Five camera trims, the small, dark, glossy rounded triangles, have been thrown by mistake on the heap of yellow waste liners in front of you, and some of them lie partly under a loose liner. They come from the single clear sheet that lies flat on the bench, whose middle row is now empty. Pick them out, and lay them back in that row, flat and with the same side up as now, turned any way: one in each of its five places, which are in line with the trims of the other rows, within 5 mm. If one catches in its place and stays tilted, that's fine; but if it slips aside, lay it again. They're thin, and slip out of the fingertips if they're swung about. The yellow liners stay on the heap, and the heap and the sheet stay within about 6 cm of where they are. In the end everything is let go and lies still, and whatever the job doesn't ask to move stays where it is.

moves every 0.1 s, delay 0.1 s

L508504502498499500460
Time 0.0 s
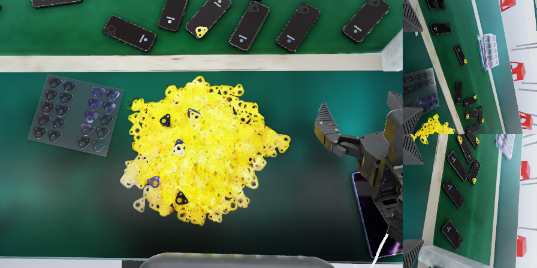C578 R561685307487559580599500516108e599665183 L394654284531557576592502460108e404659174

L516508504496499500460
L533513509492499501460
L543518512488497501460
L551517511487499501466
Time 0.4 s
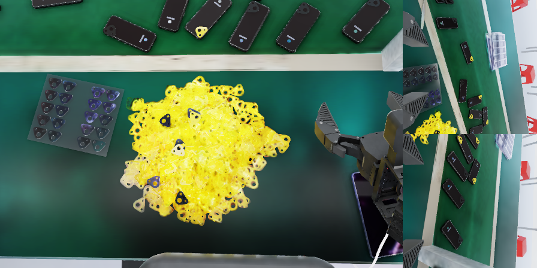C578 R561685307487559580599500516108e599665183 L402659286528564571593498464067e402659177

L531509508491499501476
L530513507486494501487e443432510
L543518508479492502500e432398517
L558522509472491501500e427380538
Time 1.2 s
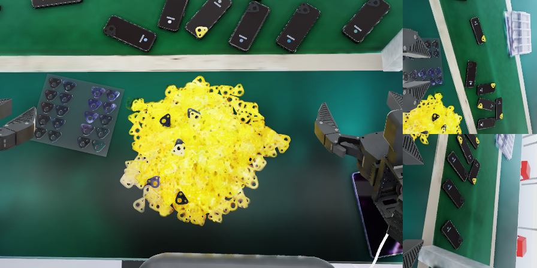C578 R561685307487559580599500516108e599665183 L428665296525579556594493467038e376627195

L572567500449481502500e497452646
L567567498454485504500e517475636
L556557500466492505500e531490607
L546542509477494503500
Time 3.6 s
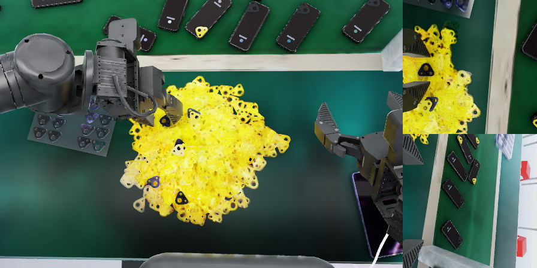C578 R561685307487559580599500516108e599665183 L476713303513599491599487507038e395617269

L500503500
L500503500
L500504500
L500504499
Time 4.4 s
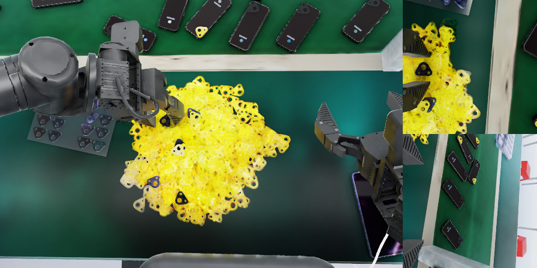C578 R561685307487559580599500516108e599665183 L476715302513599491599487507038e395619269

L500502500
L500503500
L500503500
L500503500
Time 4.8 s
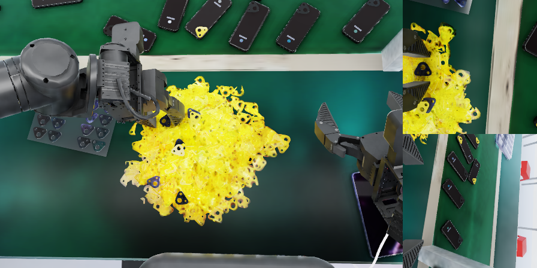C578 R561685307487559580599500516108e599665183 L476716302513599491599487507038e395620269

L500500500
hold
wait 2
L500502500500500500473
L500503500500500500473
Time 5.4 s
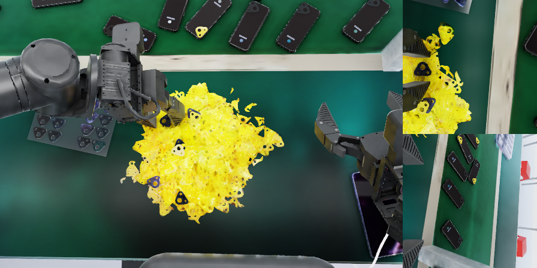C578 R561685307487559580599500516108e599665183 L476716302513599491599487507036e395620269

L500504499500500500479
L499504498500500500490
L493496497499500501494
L488488497499501501494
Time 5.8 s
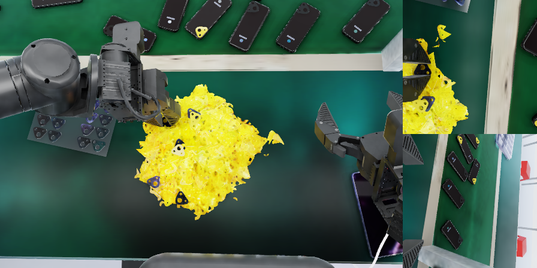C578 R561685307487559580599500516108e599665183 L476716303514599491599487507018e395620268

L470485495501504502494
L456484493503506503504
L444488491504509504500
L443491489504511504500
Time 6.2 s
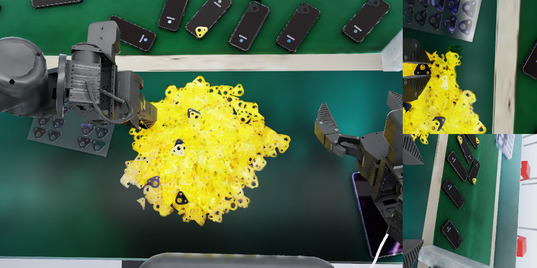C578 R561685307487559580599500516108e599665183 L463710300510599492599490500018e388617261

L441495489504511505500
L442497489505511505500
L446502489504509504500
L448505489503508503500
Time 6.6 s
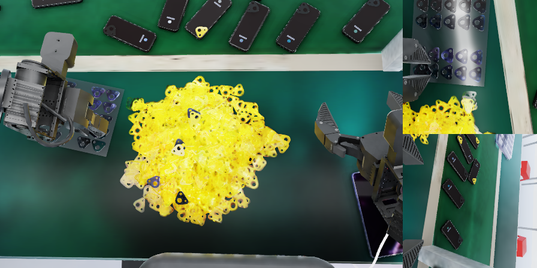C578 R561685307487559580599500516108e599665183 L439709296502600498599497483018e378614247

L464509493501504502500
L479511497501501501500
L492508498
L497504497
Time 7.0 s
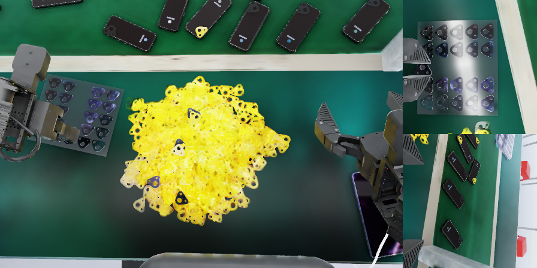C578 R561685307487559580599500516108e599665183 L426712294500600501597500478018e375614240

hold
hold
L500502500
L500503500
L499503500
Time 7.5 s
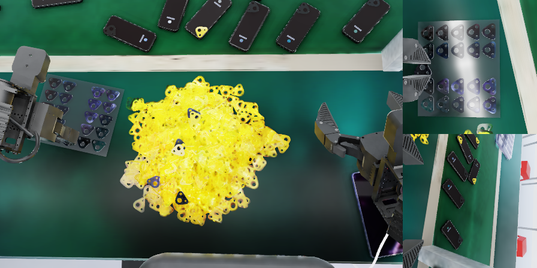C578 R561685307487559580599500516108e599665183 L426713293500600500597500477018e375614239

L499503500
L499504500
L500504500
L500503500
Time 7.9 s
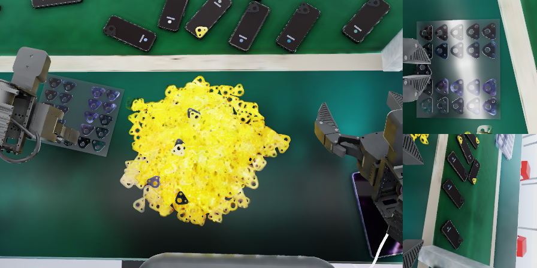C578 R561685307487559580599500516108e599665183 L426714293500600500597500477018e375614240

L500503500499499500500
L499504500
L499504500
L499503500
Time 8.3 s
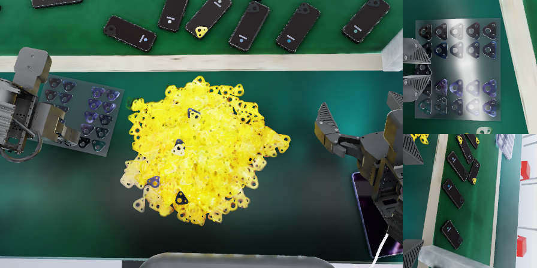C578 R561685307487559580599500516108e599665183 L426715294500600500598500478018e375615240

L500503500
L500503500
L500503500
L499503500
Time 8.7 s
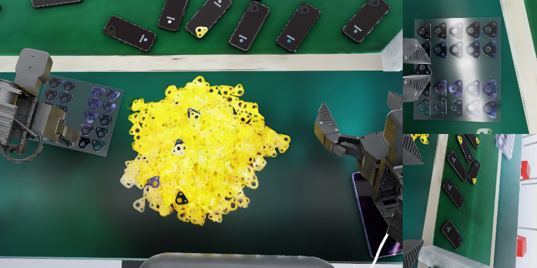C578 R561685307487559580599500516108e599665183 L426716294500600500598500478018e375615241

L500503500
L500503500
L500503500
L499503500
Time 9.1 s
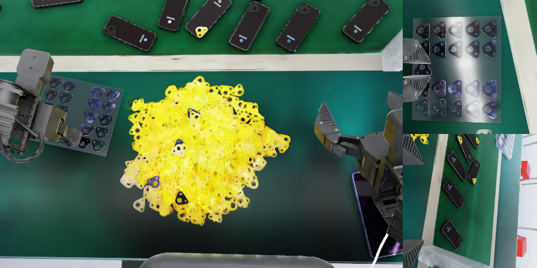C578 R561685307487559580599500516108e599665183 L426717294500600500598500478018e376615241

L500500500
hold
L500499500
hold
L500499500500500500521
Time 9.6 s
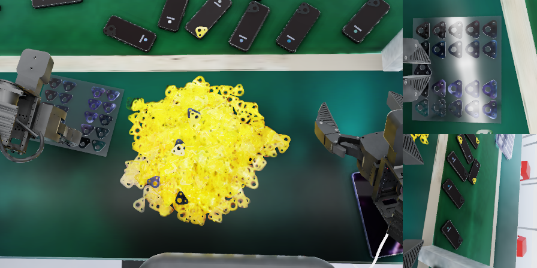C578 R561685307487559580599500516108e599665183 L426717294500600499598500478018e376615241

L500498500500500500521
L504492497500500500517
L508487495501501500507
L527484487502503499500
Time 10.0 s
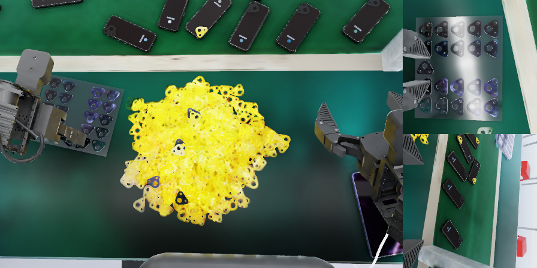C578 R561685307487559580599500516108e599665183 L427716293500600499598500478037e375615241

L542484479504504498500
L554487471505507497500
L555491468505508498500
L557494465505509498500
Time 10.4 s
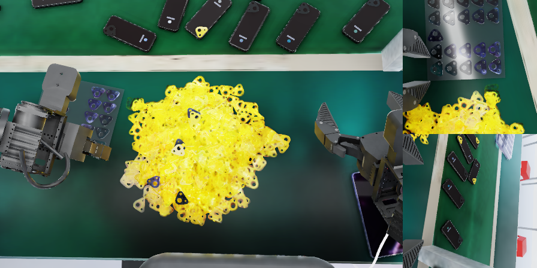C578 R561685307487559580599500516108e599665183 L443710285502600506596500472038e375615240

L557497465505509497500
L557500464504509497500
L556502464504509498500
L554506465504508498500
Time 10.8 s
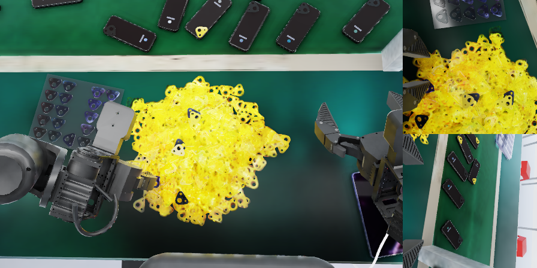C578 R561685307487559580599500516108e599665183 L466709273506599514592500462038e380619248

L551510467503507498500
L535514475500504498500
L521516485e521512519
L507510496e511503511
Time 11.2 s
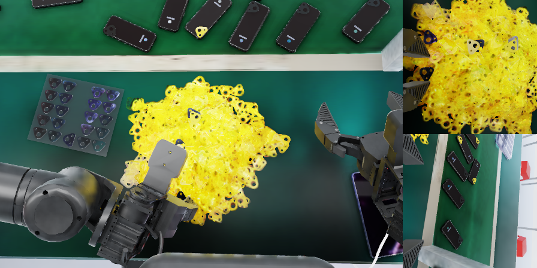C578 R561685307487559580599500516108e599665183 L483712263510598517589499455038e390628261

L501503499
hold
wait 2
L500502500
L501503501501500501500
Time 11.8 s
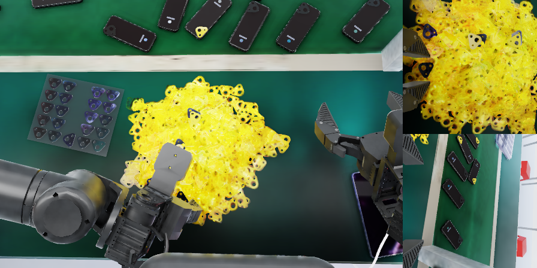C578 R561685307487559580599500516108e599665183 L484714262509598517589499455038e393629264

L501503500
L501503500500500502500
L500503500e506497507
L501503500
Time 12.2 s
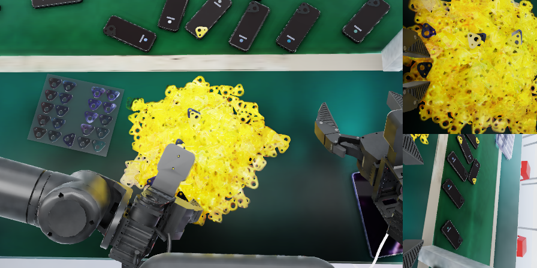C578 R561685307487559580599500516108e599665183 L485715262508598518589501455038e394629265

L500503500500499501500
L500503501
L500503500500500502500
L500502500e507496508
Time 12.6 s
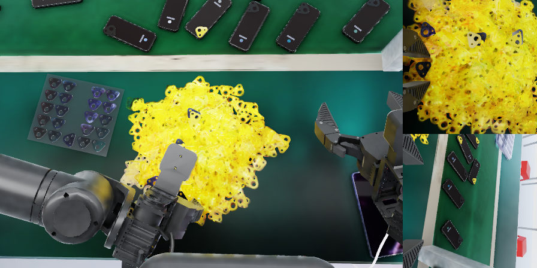C578 R561685307487559580599500516108e599665183 L485716262506598518589502455038e396629267

L501503500e506494507
L500500500
L500500500
hold
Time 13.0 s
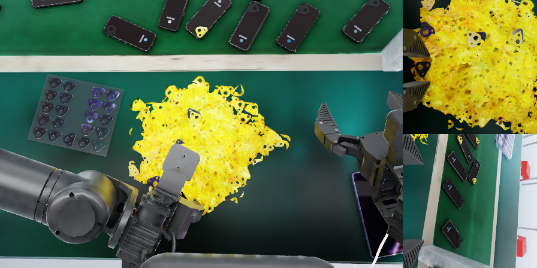C578 R561685307487559580599500516108e599665183 L485717262505598518589503455038e398628269

hold
hold
L500502500500500500476
L500504501500500500476
L500503501500500500480
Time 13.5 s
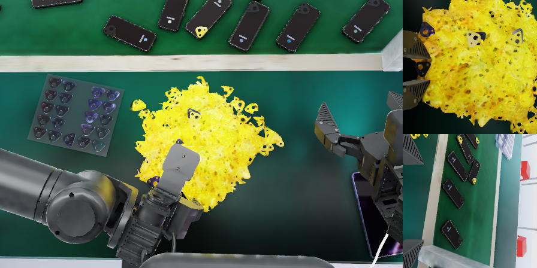C578 R561685307487559580599500516108e599665183 L485717262506598518589503455029e398628269

L499503500500500500490
L498496499500500501493
L498489498500499501493
L498486497500499500493
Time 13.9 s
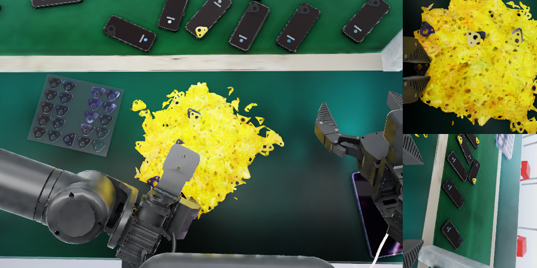C578 R561685307487559580599500516108e599665183 L485716262505598518589503455021e398627269

L500486498e500486504
L500492500e503488506
L500496501
hold
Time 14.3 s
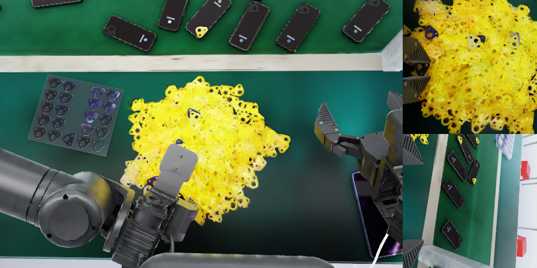C578 R561685307487559580599500516108e599665183 L485712262505598518590503456021e397624270

hold
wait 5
L492499505
L485497510499499501490
L470495521498497501490
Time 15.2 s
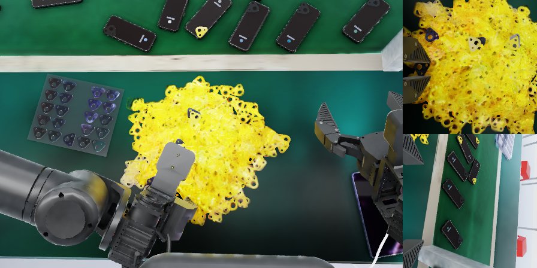C578 R561685307487559580599500516108e599665183 L483711262505598517590503456021e395622267

L459493531498496500504
L449494539497493501500
L447495541496492502490
L446497543496491502490
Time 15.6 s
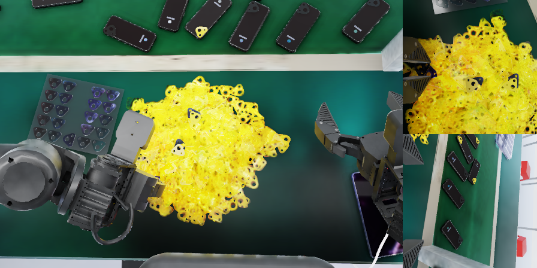C578 R561685307487559580599500516108e599665183 L466709273504599511592501461021e383613255

L446498542496491502504
L446501541496491501500
L446503541496491501490
L448507538496492502490
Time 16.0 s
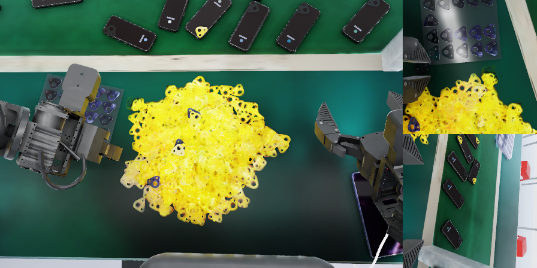C578 R561685307487559580599500516108e599665183 L445710288502600504596499471021e378610246

L451509537497494502504
L466512525499496501500
L479514516500498501490
L492510504
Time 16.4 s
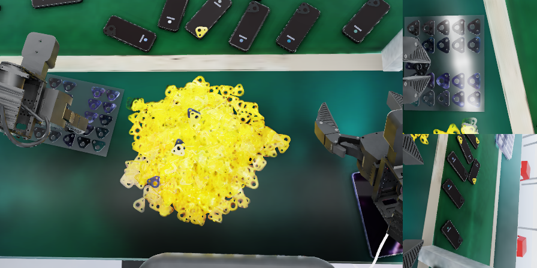C578 R561685307487559580599500516108e599665183 L429713300500600501598500478021e378609248

L496504501499500501504
hold
L499501499500500500490
hold
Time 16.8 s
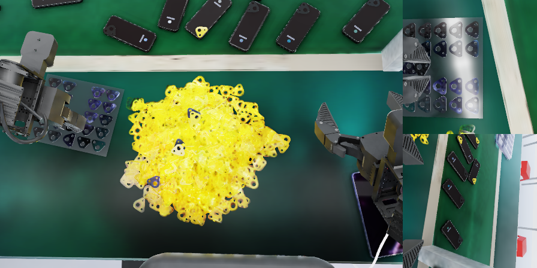C578 R561685307487559580599500516108e599665183 L428715301500600500598500478021e379609249

L500501499500500500504
hold
L500500500500500500490
hold
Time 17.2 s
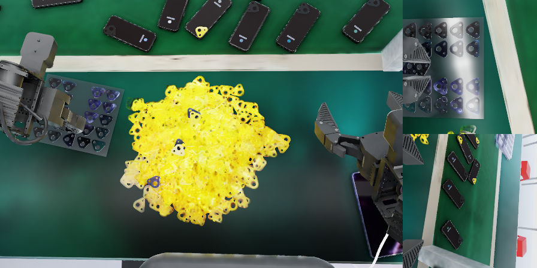C578 R561685307487559580599500516108e599665183 L428715300500600500598500478021e379609248

L500500500500500500504
L500501501
L500502502500500500490
L500503502
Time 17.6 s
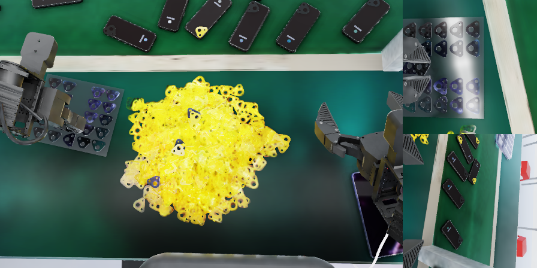C578 R561685307487559580599500516108e599665183 L428715300500600500598500478021e379609249

L500502501500499500504
L500502500
L499503500500500500490
L499503500
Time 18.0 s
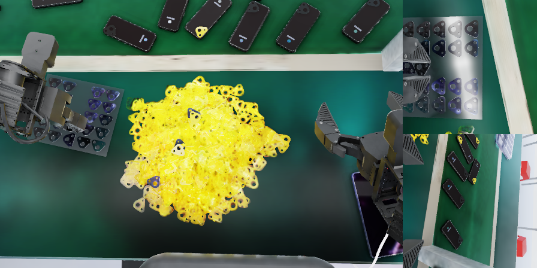C578 R561685307487559580599500516108e599665183 L428716301500600500598500478021e379610249

L500502500500500500504
hold
L500500500500500500490
L500500500
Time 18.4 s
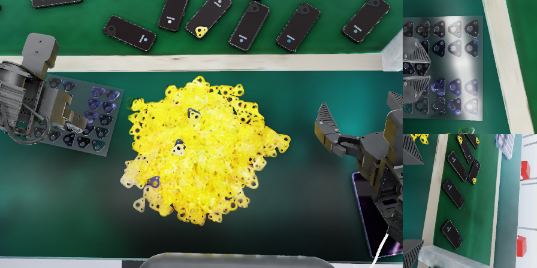C578 R561685307487559580599500516108e599665183 L428717301500600500598500478021e379610249

L500500500500500500518
L500499500500500500518
L503493498500500500515
L507488495500500500506
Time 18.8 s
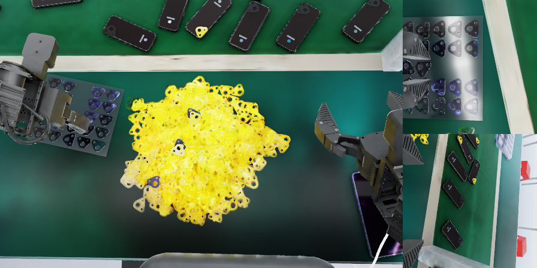C578 R561685307487559580599500516108e599665183 L428716300500600500598500478034e379610249

L523486485501499498500
L536486476502498497500
L546489467503498495500
L549492464504497494500
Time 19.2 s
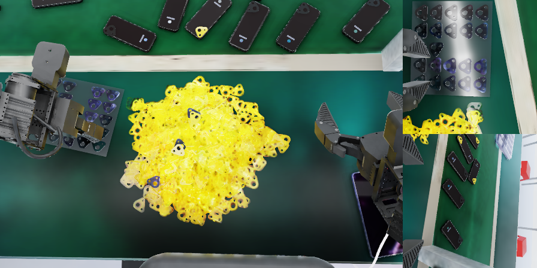C578 R561685307487559580599500516108e599665183 L438711294503600502598498481038e377610245

L551495460503497493500
L551497460502497493500
L548502462502498495500
L545505463501499496500
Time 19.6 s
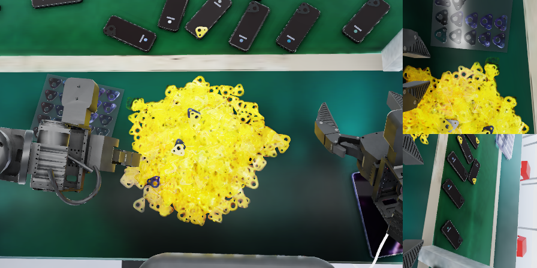C578 R561685307487559580599500516108e599665183 L458710280511599508599490487038e376613242

L531510473
L518513484
L506509494
L501503497
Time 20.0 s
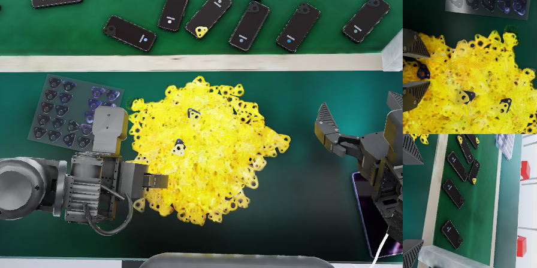C578 R561685307487559580599500516108e599665183 L469713272514599509598487487038e379617248

hold
hold
L500501500501499499500
L500502500
L501503498500499498500
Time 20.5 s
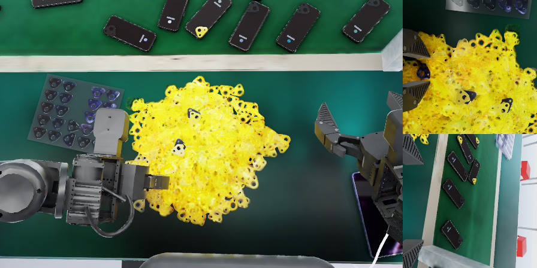C578 R561685307487559580599500516108e599665183 L470714272515598509598487487038e379617248

L501503501
L500502501501499499500
L500502501
L501503500501499498500
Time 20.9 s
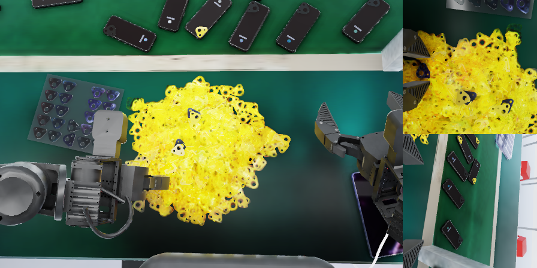C578 R561685307487559580599500516108e599665183 L470715272516598510598485488038e379618247

L501503500
L500503500501499498500
L500502501
L500502500
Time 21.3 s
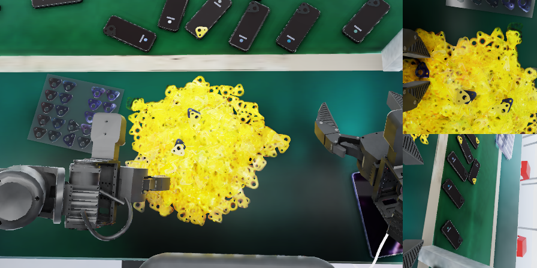C578 R561685307487559580599500516108e599665183 L470716272518598511598483489038e378618246

L501503501
L501503501
L500503501
L500503501
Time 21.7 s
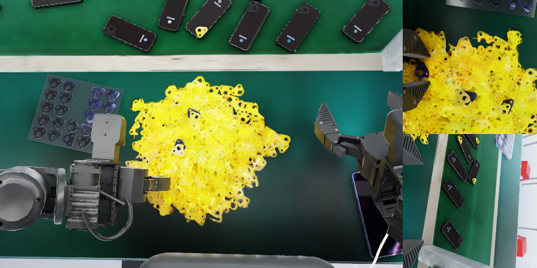C578 R561685307487559580599500516108e599665183 L470716272519598512598483489038e378619246

L500503501
L500500500
hold
L500499500
hold
L500501500500500500476
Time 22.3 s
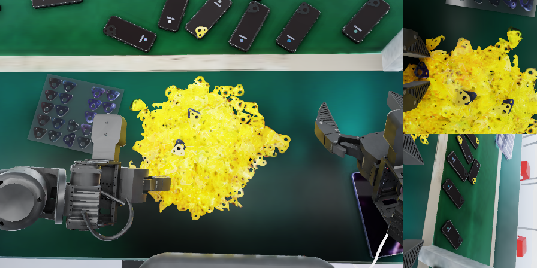C578 R561685307487559580599500516108e599665183 L471717272519598512598483489038e378619247

L500502500500500500476
L500502500500500500481
L499502500500500500490
L494494503500500500493
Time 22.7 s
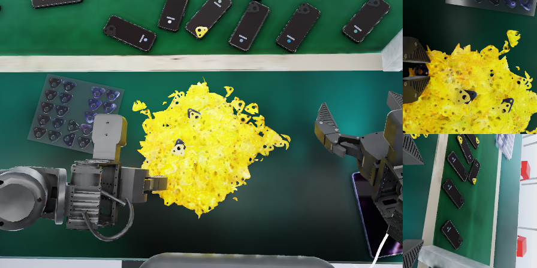C578 R561685307487559580599500516108e599665183 L471717272519598512598482489021e378618246

L489486506500500501493
L474483521499501503493
L463483535499503504490
L453488550500502506490
